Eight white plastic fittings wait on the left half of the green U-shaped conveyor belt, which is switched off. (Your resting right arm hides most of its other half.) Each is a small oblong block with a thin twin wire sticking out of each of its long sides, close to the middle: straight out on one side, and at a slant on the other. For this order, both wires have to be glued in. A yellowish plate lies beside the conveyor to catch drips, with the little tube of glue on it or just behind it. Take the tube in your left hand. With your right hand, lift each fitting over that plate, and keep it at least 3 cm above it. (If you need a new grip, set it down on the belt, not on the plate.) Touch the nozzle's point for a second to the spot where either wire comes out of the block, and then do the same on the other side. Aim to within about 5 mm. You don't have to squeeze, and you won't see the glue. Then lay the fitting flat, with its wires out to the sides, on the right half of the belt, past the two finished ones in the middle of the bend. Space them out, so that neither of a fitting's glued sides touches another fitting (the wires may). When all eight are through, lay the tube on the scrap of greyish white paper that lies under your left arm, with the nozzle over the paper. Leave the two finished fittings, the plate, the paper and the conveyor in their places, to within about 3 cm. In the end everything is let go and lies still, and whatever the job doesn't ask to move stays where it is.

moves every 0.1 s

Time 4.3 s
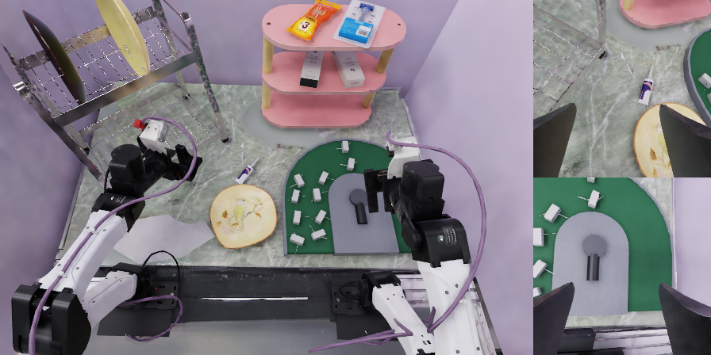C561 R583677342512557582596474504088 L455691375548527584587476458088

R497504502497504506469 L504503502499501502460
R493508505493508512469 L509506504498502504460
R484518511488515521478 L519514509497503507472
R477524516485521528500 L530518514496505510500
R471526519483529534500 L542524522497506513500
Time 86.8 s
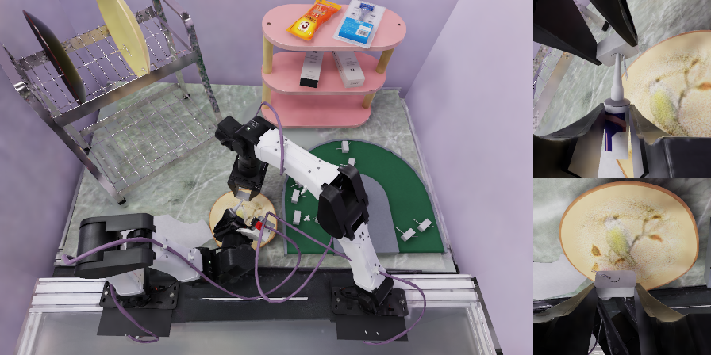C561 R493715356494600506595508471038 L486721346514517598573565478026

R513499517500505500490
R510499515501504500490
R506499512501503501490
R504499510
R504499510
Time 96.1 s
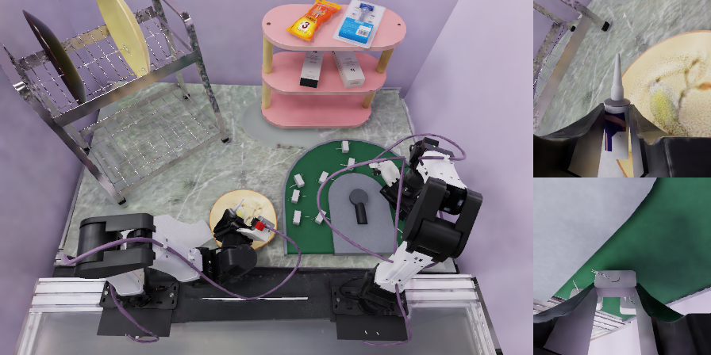C561 R612731349499600499576502566038 L486721346514517598573565478026

R501506501
R501504501
R500503500
R500502500500500500514
R500502499500500500512
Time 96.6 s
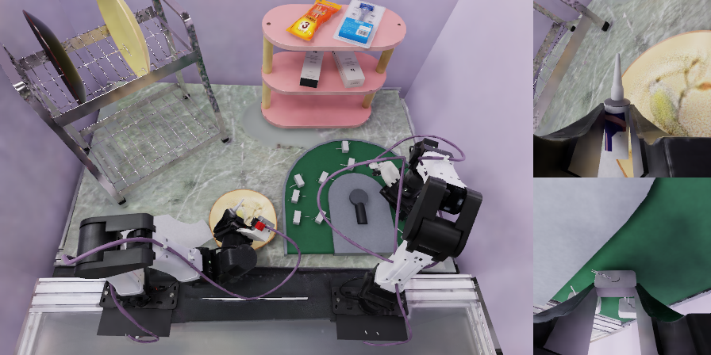C561 R612732350499600499576501565044 L486721346514517598573565478026

R500501499500500500511
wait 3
R500495500
R500489500
R498475501
R497460502
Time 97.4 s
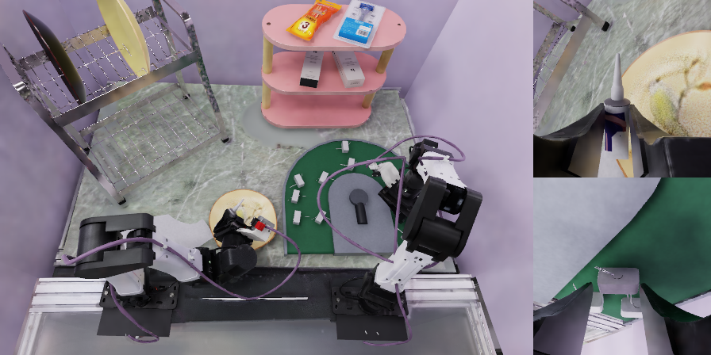C561 R612731349499600498576503565049 L486721346514517598573565478026

R478451509501497499508
R458449515502495499508
R432462514500492499506
R416475513499491500500
R412484505499493500500
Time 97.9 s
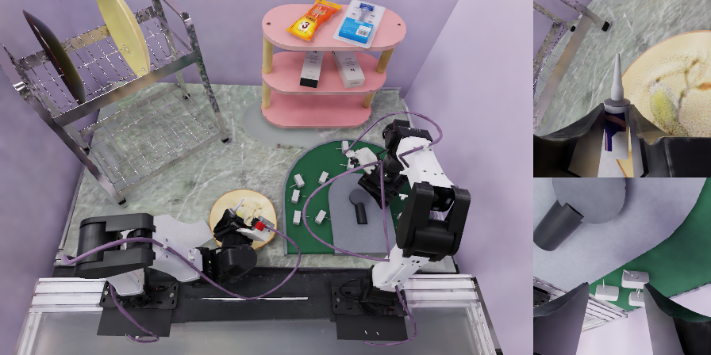C561 R593721356500600497565502576057 L486721346514517598573565478026

R413487500500494499500
R416487493501495499500
R418488488502496499500
R428491483502497500500
R436493480502498500500
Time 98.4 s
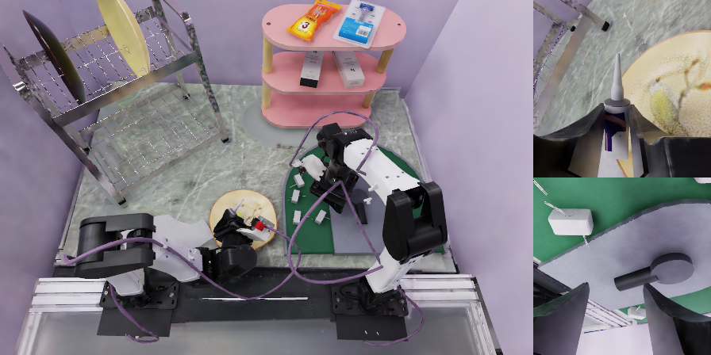C561 R561720352502600496550502586057 L486721346514517598573565478026

R452501484
R462508489502502500500
R475512495502504501500
R484515498501504500500
R490511499501504500500
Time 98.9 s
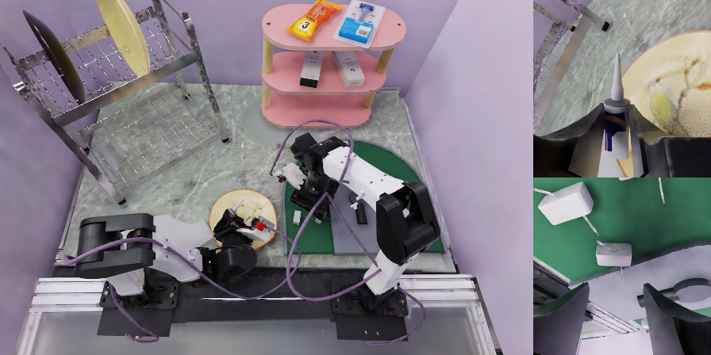C561 R551724348502600497549502587057 L486721346514517598573565478026

R492505500501503500500
R493501500
R494500500
R495500499
R495500499
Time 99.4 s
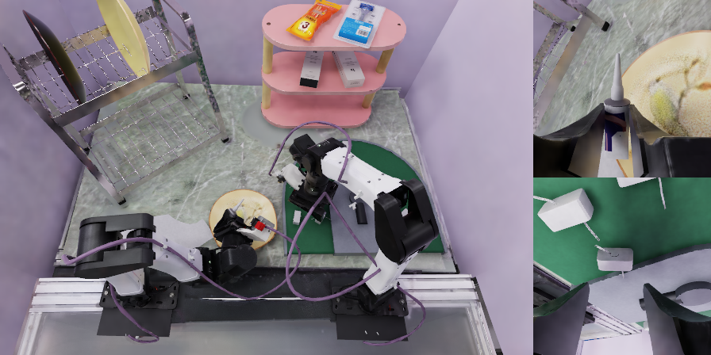C561 R550725348502600497550501587057 L486721346514517598573565478026

R496500499
R497500500
hold
hold
hold
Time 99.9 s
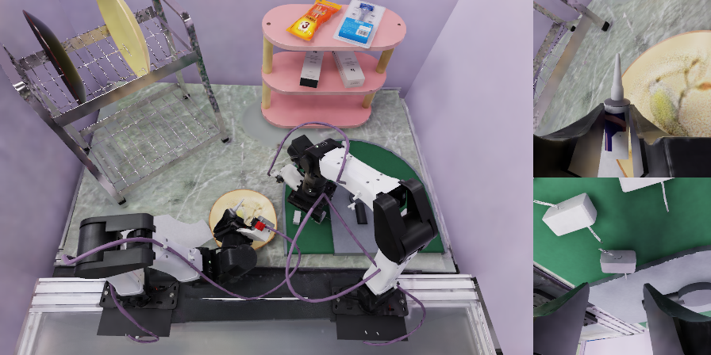C561 R549725348503600497551501586057 L486721346514517598573565478026

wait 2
R500502501
R501506500
R502512500501500501500
R503518499500501500500
R504519498
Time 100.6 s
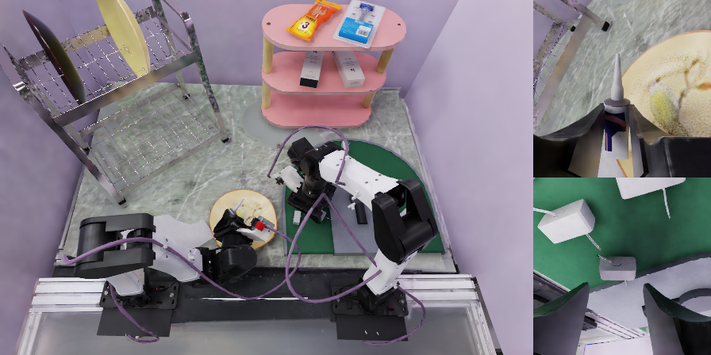C561 R549728348502600498551501586057 L486721346514517598573565478026

R502518500
R502515501
R502513501
R502510501
R502508500
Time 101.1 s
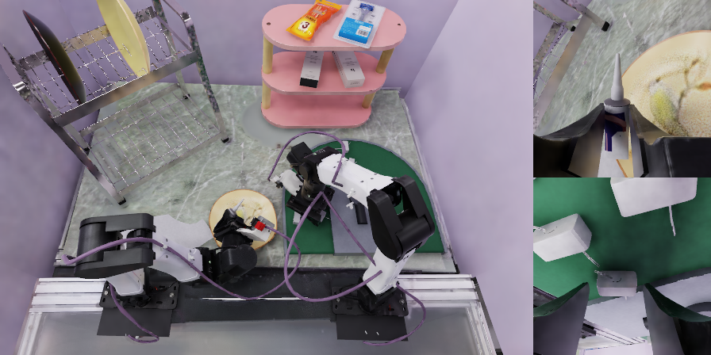C561 R549732348502600498551500586057 L486721346514517598573565478026

R503506499
R503504499
R504503498
R504503498
R504503498
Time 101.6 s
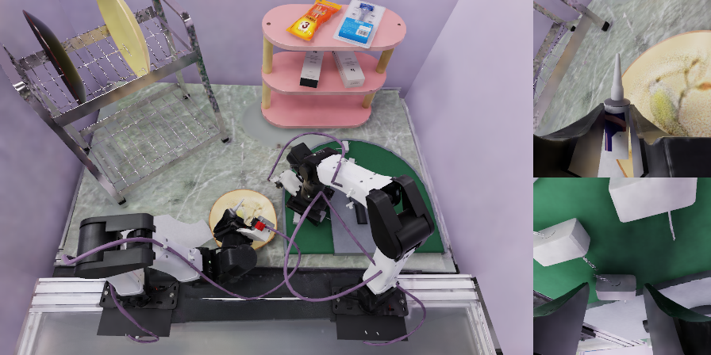C561 R549733348502600499551500586057 L486721346514517598573565478026

R503502498
R502501499
hold
hold
R501500499500500500460
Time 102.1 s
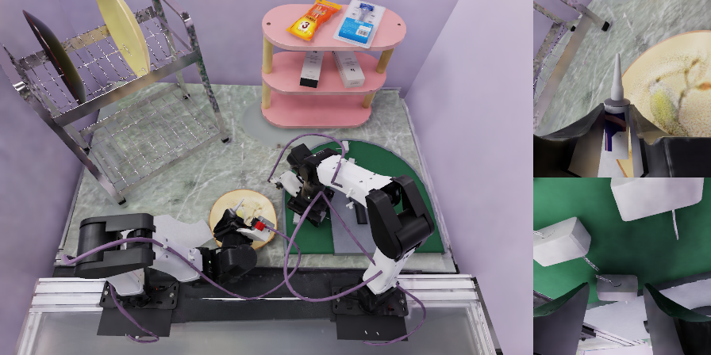C561 R549734348502600498551501586051 L486721346514517598573565478026

R501500500500500500460
R500500500500500500460
R500500500500500500463
R500499500500500500463
R500499500500500500463
R500495500
R500491501
R500480500
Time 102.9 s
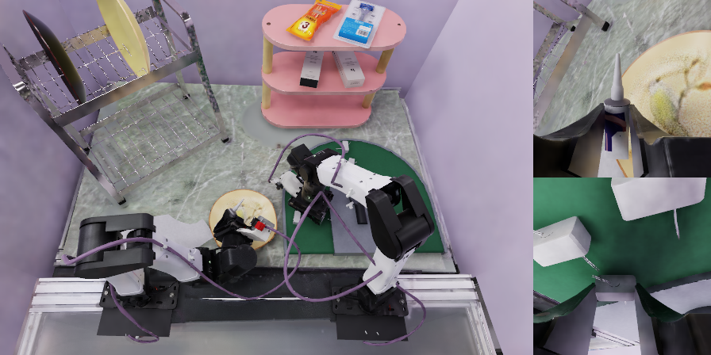C561 R549734348503600498551501586038 L486721346514517598573565478026

R500469499500499500490
R490455503500493501490
R480445508501487502490
R460450514502479503490
R445461515501472502490
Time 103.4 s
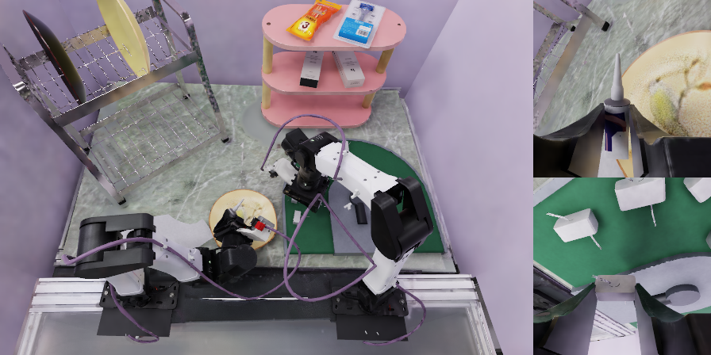C561 R542720353500600501543499590038 L486721346514517598573565478026

R436478515498466500490
R435489516497463498490
R439491515499462499490
R443489514500461500490
R448487508501463501490
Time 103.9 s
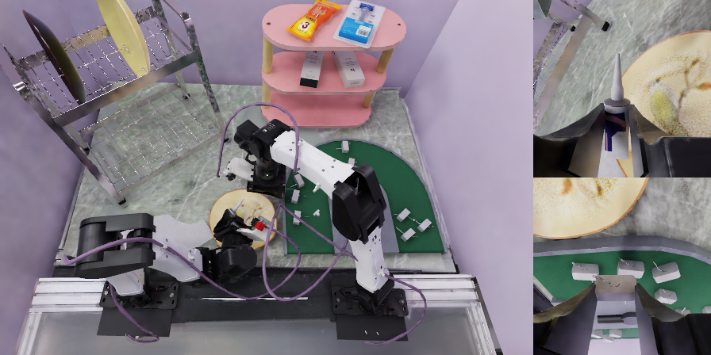C561 R517717362500600502503498600038 L486721346514517598573565478026

R451488504502464501490
R458491494501469501490
R463492486502473500490
R471492482501482500490
R477492482501488501490
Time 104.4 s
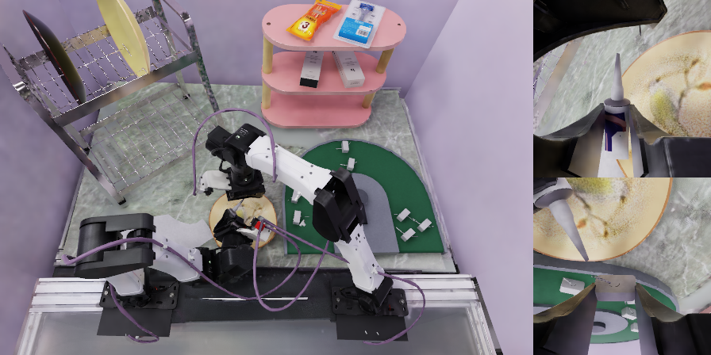C561 R502716360498600503473496596038 L486721346514517598573565478026

R483493487501493502490
R487493491502496502490
R490494494502497502490
R492494496501497502490
R493494497
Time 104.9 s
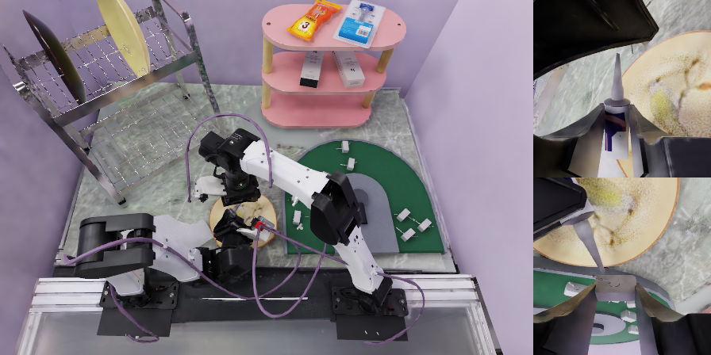C561 R499716358498600503470496595038 L486721346514517598573565478026

R494494498
R495494498
R494494498
R494494499
R494494499
R496495499
R499498499
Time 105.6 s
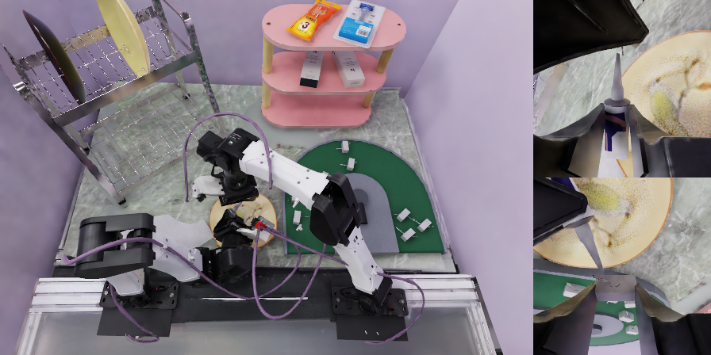C561 R497715358496600505469494595038 L486721346514517598573565478026

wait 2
R498499498
R494499496501498501490
R492500494
R490501492501497501490
R493501494
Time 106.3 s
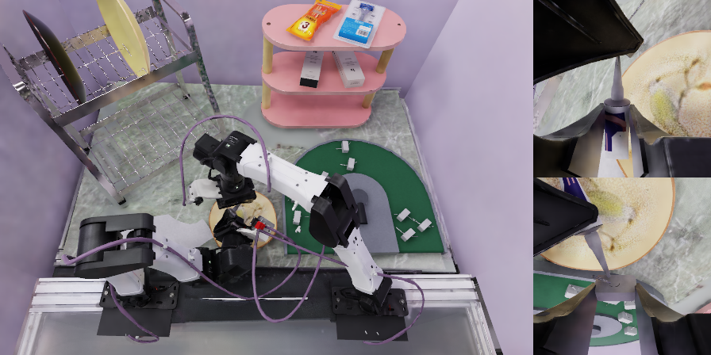C561 R495714355495600505466494594038 L486721346514517598573565478026

R495501496
R497501499
R497501499
R497501499
R497501499
R497501500
R497501500
R497501500
R497501500
R498501500
R498501500
R498501500
R498501500
R498502500
R498501500
R498501500
R499501499
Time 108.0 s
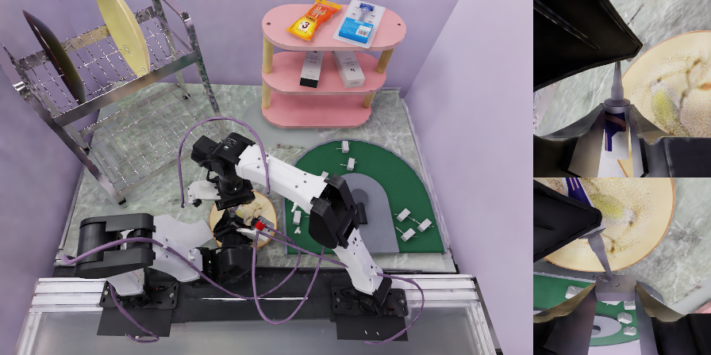C561 R495714355495600506466493594038 L485721346513517598573565479026

R499501500
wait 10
R504501505499502500490
R508501512499505501490
R515501517499519502490
R521501522498532503490
R526501522497553504490
R532500520495569504490
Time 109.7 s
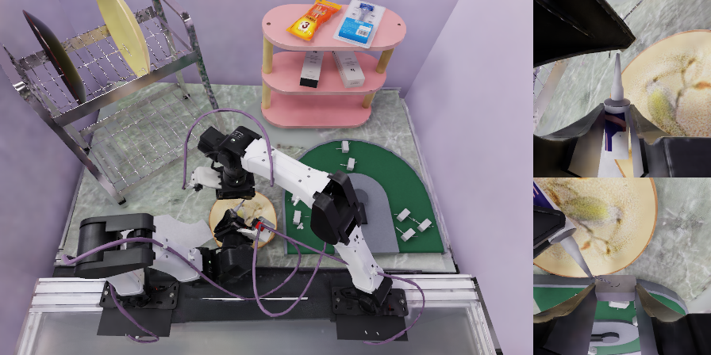C561 R497715360491599507494492600038 L486721345515518597572565476026

R530500514493580503490 L498498501
R526500509492585503490 L497498501
R519499507491587504490 L497498501
R513498507491587505490 L497498501
R508498509491587505490 L498498501
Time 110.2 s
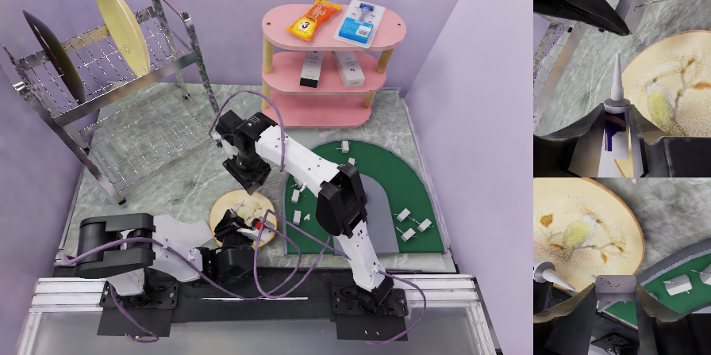C561 R500715362489599509578503562038 L486721345515518597572565476026

R504497511491586505490 L498498501
R502497509491579504490 L498499500
R500497507492572503490 L498499500
R499498502493555501490
R500498497494542499490
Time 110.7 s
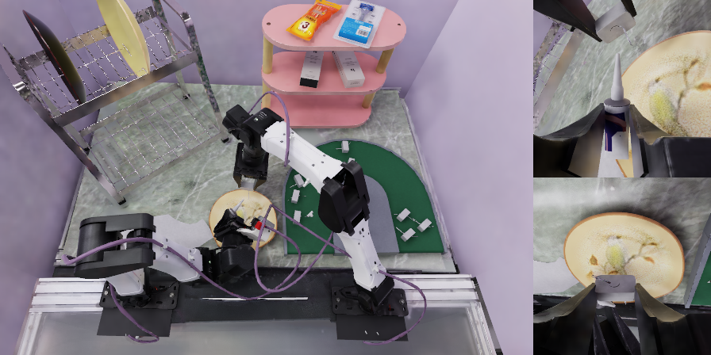C561 R495714363488599509598514485038 L486721346514517597573565478026

R503499492495526496490
R505500489496514495490
R508500490497507494490
R511500492497504494490
R515500496498504493490
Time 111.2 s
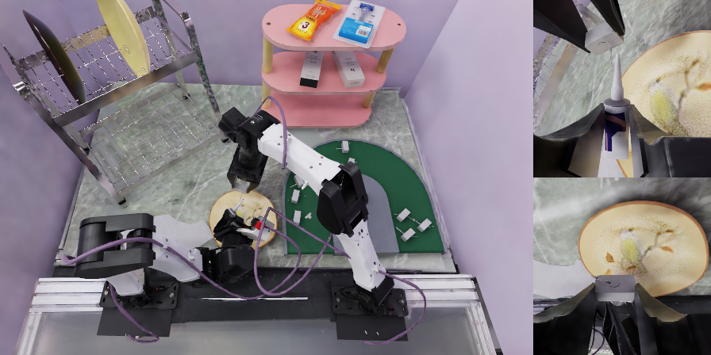C561 R491714361487599508595515471038 L486721346514517598573565478026

R517501498498503493490
R517501498498503493490
R517501498498503493490
R517501498498502493490
R514500499499502494490
